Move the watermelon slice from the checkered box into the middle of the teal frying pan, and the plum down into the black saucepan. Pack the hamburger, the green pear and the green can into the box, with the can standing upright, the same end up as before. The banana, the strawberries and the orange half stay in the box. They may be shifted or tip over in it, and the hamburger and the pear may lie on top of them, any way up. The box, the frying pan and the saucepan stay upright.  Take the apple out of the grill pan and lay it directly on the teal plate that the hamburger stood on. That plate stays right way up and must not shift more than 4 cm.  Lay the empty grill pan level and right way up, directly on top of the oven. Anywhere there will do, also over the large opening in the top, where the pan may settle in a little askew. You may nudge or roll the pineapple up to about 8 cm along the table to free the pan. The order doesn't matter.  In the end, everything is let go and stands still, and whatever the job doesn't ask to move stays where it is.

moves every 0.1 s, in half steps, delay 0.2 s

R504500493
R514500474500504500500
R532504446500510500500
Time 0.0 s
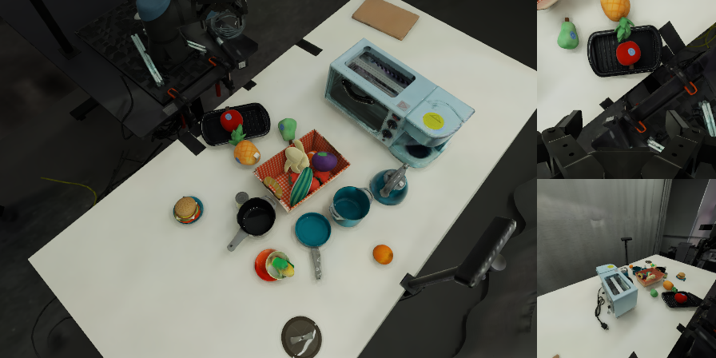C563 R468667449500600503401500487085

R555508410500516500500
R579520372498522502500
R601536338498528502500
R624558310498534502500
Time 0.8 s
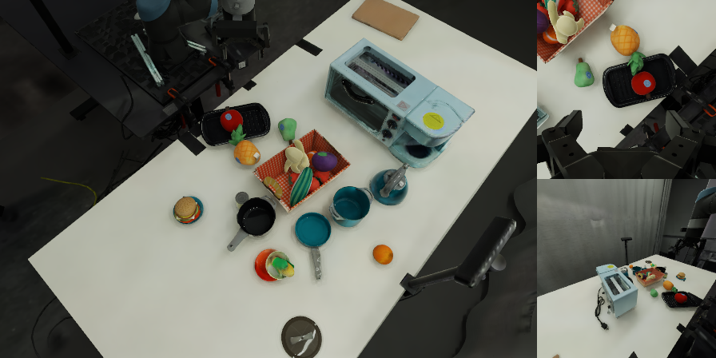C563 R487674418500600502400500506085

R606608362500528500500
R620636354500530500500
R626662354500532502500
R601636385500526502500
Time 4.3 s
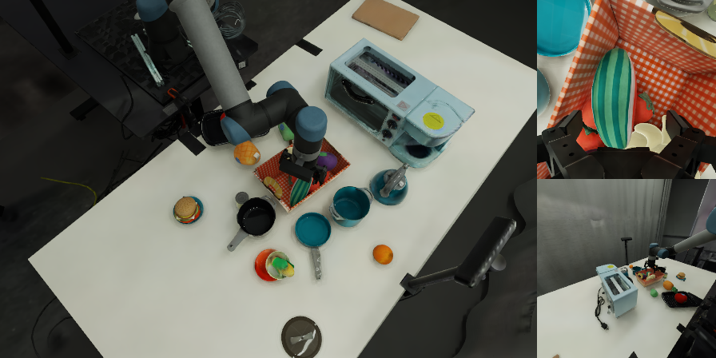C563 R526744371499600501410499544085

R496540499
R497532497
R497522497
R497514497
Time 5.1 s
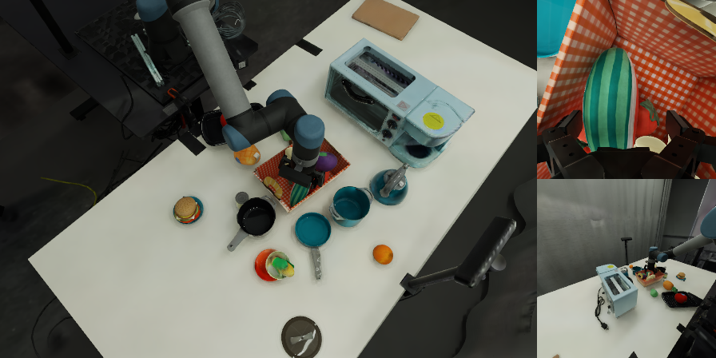C563 R526751371499600501410499544085

R498500500500500500460
R500500500500500500460
R500498500500500500460
R502498500500500500460
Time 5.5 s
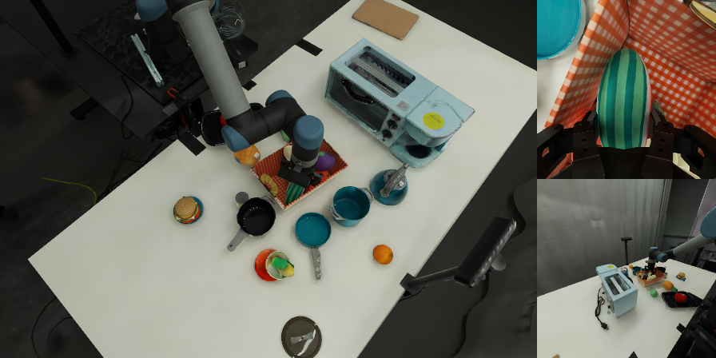C563 R525751371499600501411499545045

R502498500500500500460
R502498500500500500460
R502498500500500500460
hold
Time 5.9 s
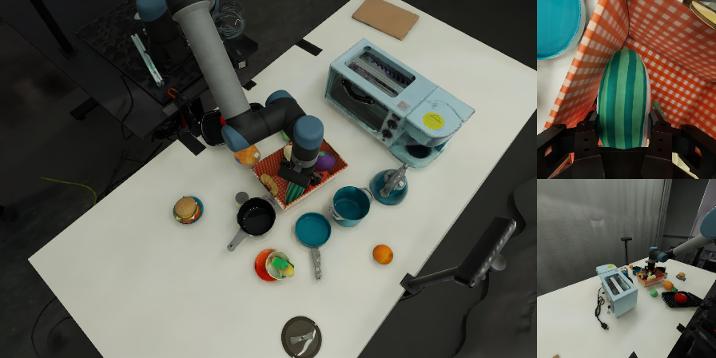C563 R525751371499600501411499545042

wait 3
R500486500
R500474500
R500464498
R500454498
R500448498
R500444498
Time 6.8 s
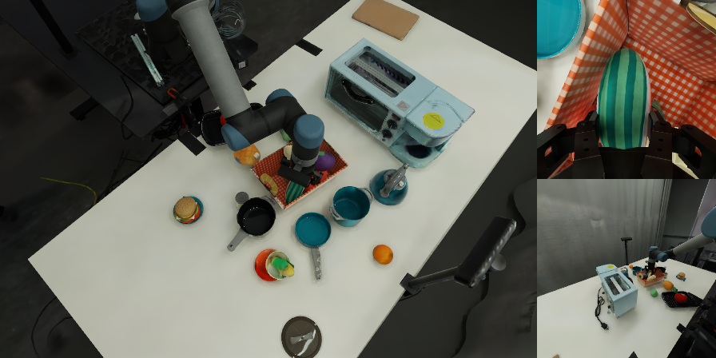C563 R525749371499600501411499545042

R502450498
R503450497
R503450497
R501446496
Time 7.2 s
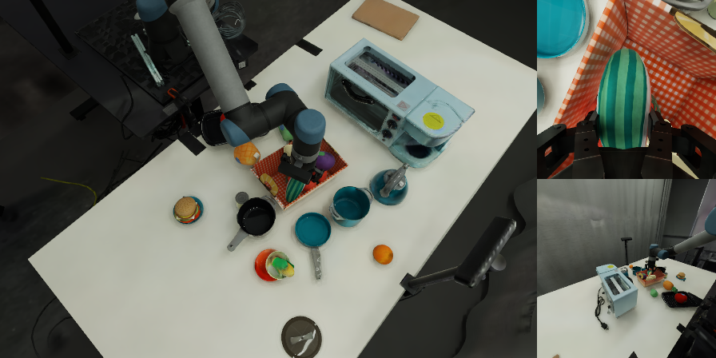C563 R525743371499600501411499545042

R501444496
R500442498
R500442498
R500450498
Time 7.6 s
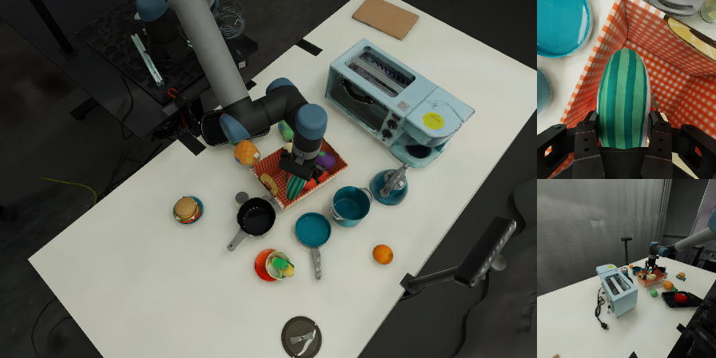C563 R525738371499600501411499545042

R500450498
R501450496
R501446496
R501444496
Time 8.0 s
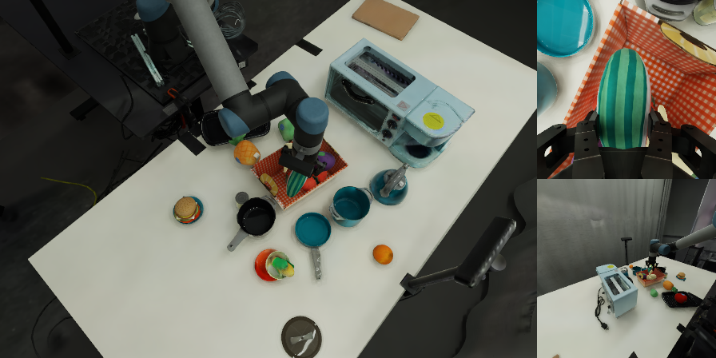C563 R525733371499600501411499545042

R500442498
R500442498
R500450498
R500462498
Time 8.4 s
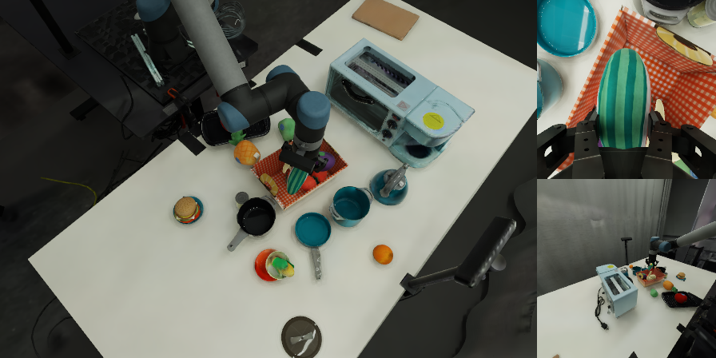C563 R525727371499600501411499545041

R500472498
R500482498
R500486498
R500490498
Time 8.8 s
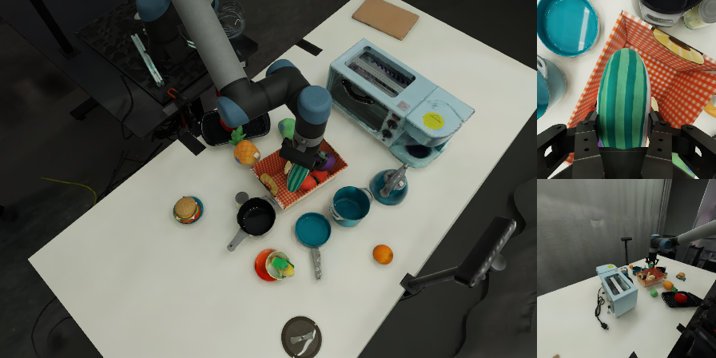C563 R525723371499600501411499545041

R500490498
R500492498
R500494498
hold
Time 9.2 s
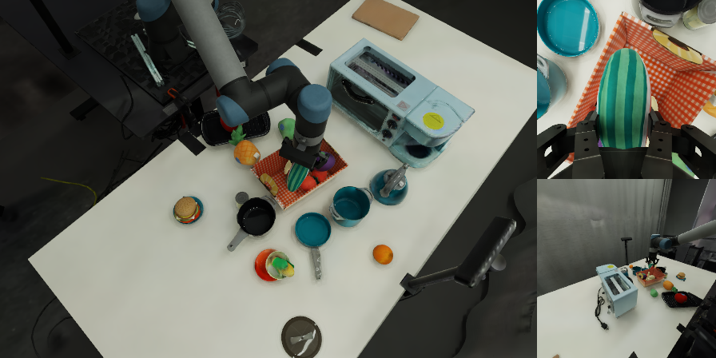C563 R525722371499600501411499545041

hold
hold
hold
hold
